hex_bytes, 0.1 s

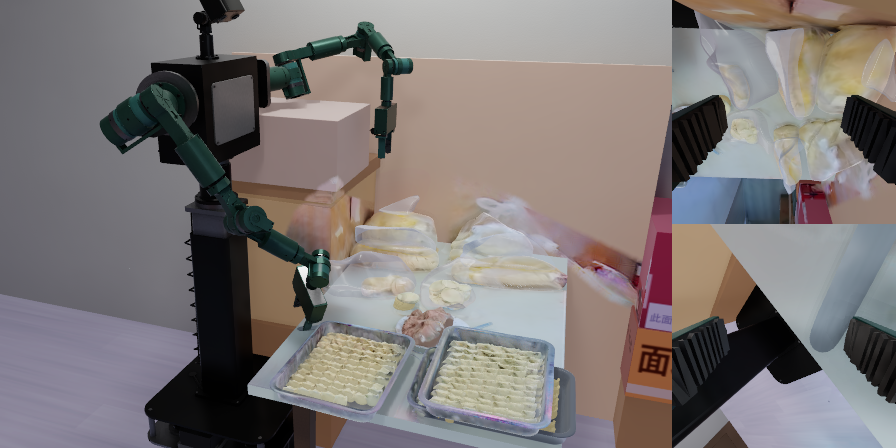R -105 927 1709, -21 86 46, 36 51 -78, 80. L 174 514 2163, -1 100 -1, 31 1 95, 80. Camera 967, 0 34 94, 100 0 0

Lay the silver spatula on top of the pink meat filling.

7E980F7FD8097EF7CC000800800800800800800000
